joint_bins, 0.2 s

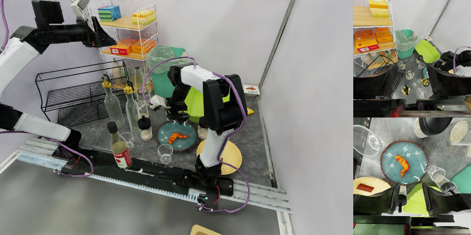R joints 35 86 71 -68 -16 -91, 221 -124 135, -6 31 -95, 79 59 15, 67. L joints -15 59 84 -34 17 -7, 287 177 430, 84 -52 -15, -49 -85 19, 84. Camera -359 -259 682, 72 17 -68, 23 -97 0

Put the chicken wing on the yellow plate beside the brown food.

139 137 125 127 138 114 201 128 128 128 128 128 128 255
